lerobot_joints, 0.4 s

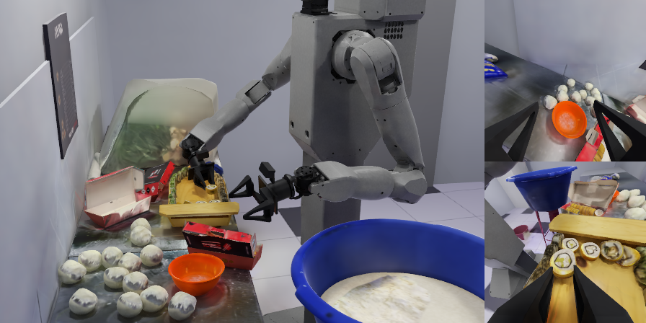R joints -11 -54 41 94 -28 3 63, 415 -162 110, -11 89 -44, 99 7 -10, 30. L joints -23 6 19 -125 29 27 1, 492 372 278, 98 6 -19, 11 -96 27, 89. Camera 972 1695 919, -32 -88 -34, -94 35 0
{"right_j1.pos": -10.8, "right_j2.pos": -54.0, "right_j3.pos": 41.4, "right_j4.pos": 94.4, "right_j5.pos": -28.1, "right_j6.pos": 3.3, "right_j7.pos": 62.8, "right_grip.pos": 33, "left_j1.pos": -22.8, "left_j2.pos": 6.0, "left_j3.pos": 18.5, "left_j4.pos": -125.1, "left_j5.pos": 29.0, "left_j6.pos": 26.8, "left_j7.pos": 1.0, "left_grip.pos": 99}

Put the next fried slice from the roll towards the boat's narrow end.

{"right_j1.pos": -10.5, "right_j2.pos": -53.0, "right_j3.pos": 41.7, "right_j4.pos": 92.4, "right_j5.pos": -27.0, "right_j6.pos": 5.2, "right_j7.pos": 62.8, "right_grip.pos": 31, "left_j1.pos": -22.8, "left_j2.pos": 6.0, "left_j3.pos": 18.5, "left_j4.pos": -125.1, "left_j5.pos": 29.0, "left_j6.pos": 26.8, "left_j7.pos": 1.0, "left_grip.pos": 99}
